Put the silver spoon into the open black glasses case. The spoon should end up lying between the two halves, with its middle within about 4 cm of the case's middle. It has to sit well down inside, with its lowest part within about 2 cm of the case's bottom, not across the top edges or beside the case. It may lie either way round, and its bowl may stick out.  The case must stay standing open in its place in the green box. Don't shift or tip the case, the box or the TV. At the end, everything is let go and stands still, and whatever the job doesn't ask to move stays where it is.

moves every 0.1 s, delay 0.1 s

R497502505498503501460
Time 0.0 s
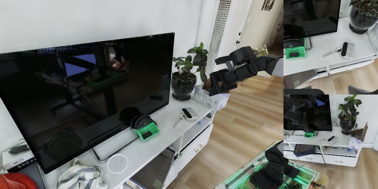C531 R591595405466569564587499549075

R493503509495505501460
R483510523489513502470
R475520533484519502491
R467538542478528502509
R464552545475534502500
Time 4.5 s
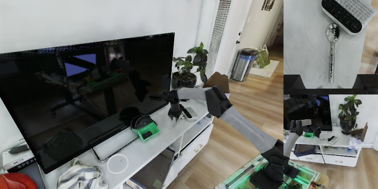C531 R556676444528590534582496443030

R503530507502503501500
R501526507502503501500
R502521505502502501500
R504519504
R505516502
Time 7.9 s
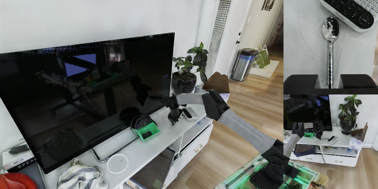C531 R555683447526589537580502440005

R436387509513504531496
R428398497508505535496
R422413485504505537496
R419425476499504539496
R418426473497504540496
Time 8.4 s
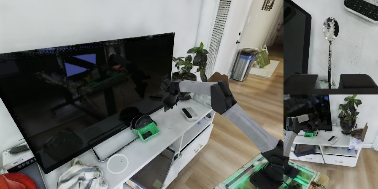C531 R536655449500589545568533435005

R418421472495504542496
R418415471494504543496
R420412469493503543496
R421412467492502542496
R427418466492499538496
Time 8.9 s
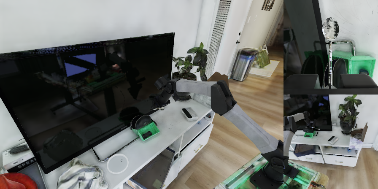C531 R511643439468587537546548425005

R433426466493498534496
R445439471496496527496
R454451477498496522496
R467461484500496516496
R476469490501497512496
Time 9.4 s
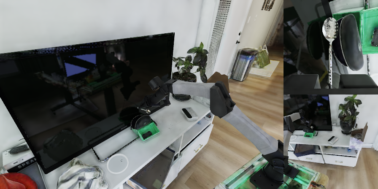C531 R492634428445579529532551420005

R484473494501497509496
R487476495502497507496
R489477495502497506496
R489478495502497506496
R490478495502497506496
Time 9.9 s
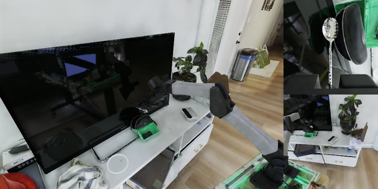C531 R489632428442576528529552420005

R490478495502497506496
R492480496501498505496
R493482496501498504496
R495486497501499503496
R498493497
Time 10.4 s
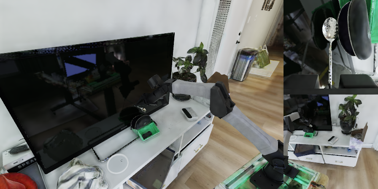C531 R487628427438573528528554421005

R500498497
R502499499
R502499500
R503499500
R502498500
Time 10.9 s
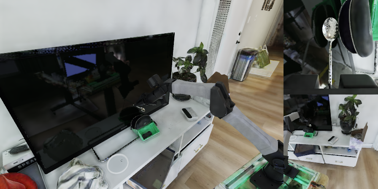C531 R487627427437573528528555421005

R502497500
R501493501
R501493501
R501494501
R501496501
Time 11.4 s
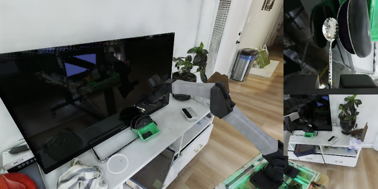C531 R487627426437573528528554421005

hold
R501502501
R501503501
R500503500
R501509500499499498496
R502515501497499498496
R504527501495499497496
R503538500494498496496
R504548499493498495496
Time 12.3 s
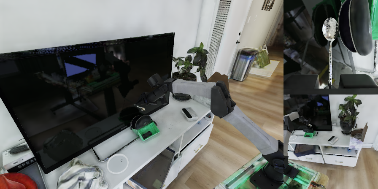C531 R487626426437572527528555421005

R505555500492499494496
R505555500493499494496
R504551500493499494496
R504546499494499495496
R503542498495499496496
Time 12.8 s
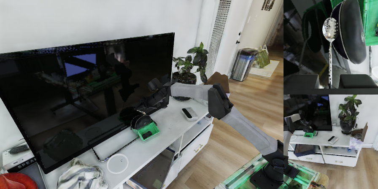C531 R488635426439576524531550419005

R504537498495499496496
R504536498495499496496
R503536499496499496496
R504538499495499496496
R504539499495499496496
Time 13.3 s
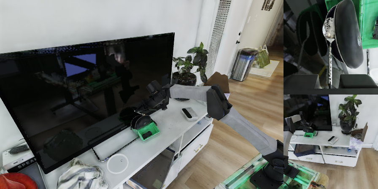C531 R488639426440577522531548418005

R504536499496499496496
R503532499496499497496
R503528500497499497496
R503528500497499497496
R503528500497499497496
R503528500497499497496
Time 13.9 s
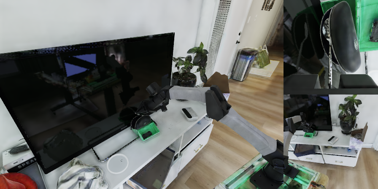C531 R488641425441578521532547418005

R503524500497500497496
R503515500
hold
R499494500
R499494500
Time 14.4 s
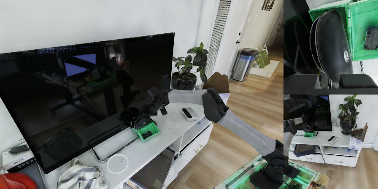C531 R489650425444581519533543416005

R499494500
R499495500
R499495500
R500498499
hold
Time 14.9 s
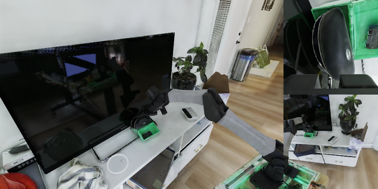C531 R489649426443580519533543416005

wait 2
R501499499500500500514
R501498499500500500511
R500498499500500500510
R500496500500500501495
R499494500
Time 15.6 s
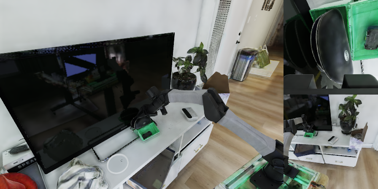C531 R489650425444581519533543416014

R499495500
R499488501502500502500
R498481502502500502500
R497463503504500505500
R496446505506500507500
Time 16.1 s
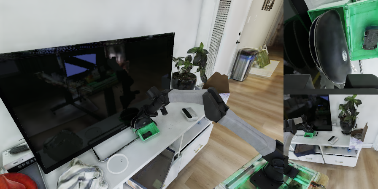C531 R490649425444581518534542416016

R501431502507500508530
R507426499508500509530
R520441491505501506518
R529458487504501504500
R527481489502502502500
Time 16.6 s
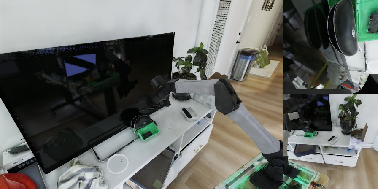C531 R494627422439576523530549418045

R520494493501501501500
R508499500
R501500502
R498497503
R498494504502500502500
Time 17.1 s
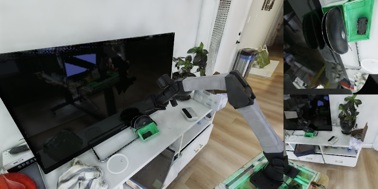C531 R501625419440577522530548417045

R498495503
R498495503
R498495503
R499496503
R499496502
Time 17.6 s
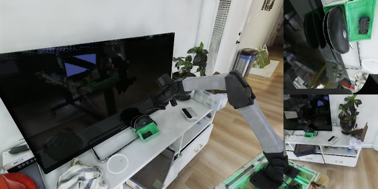C531 R500625419439576523530549418045

R499497502
R499497501
R499497501
R499498501
R499497501
R500498501
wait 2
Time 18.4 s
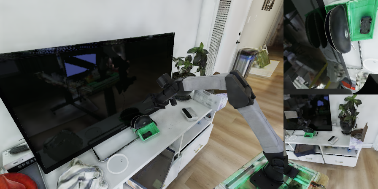C531 R500624419438575524529550418045

hold
hold
hold
hold
hold
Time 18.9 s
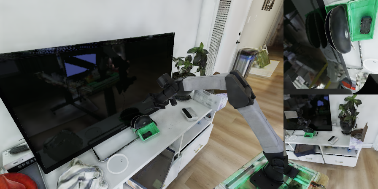C531 R500624420439575524529550418045

hold
hold
hold
hold
hold
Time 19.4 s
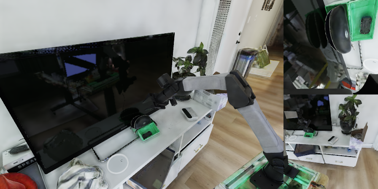C531 R500624420438575524529550418045

hold
hold
hold
